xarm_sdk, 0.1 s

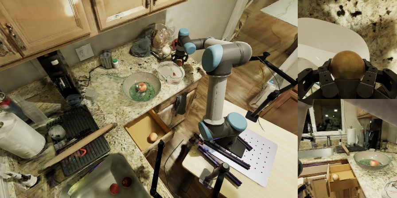R 571 -318 87, 0 0 -100, -83 -56 0, 58. Camera 131 668 1017, 36 -47 -81, -80 -60 0
arm.set_servo_cartesian([571.0, -318.4, 86.7, 179.9, 0.2, -56.0])
arm.set_gripper_position(579)

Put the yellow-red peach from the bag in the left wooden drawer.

arm.set_servo_cartesian([570.2, -305.7, 144.5, 180.0, -0.2, -56.0])
arm.set_gripper_position(577)
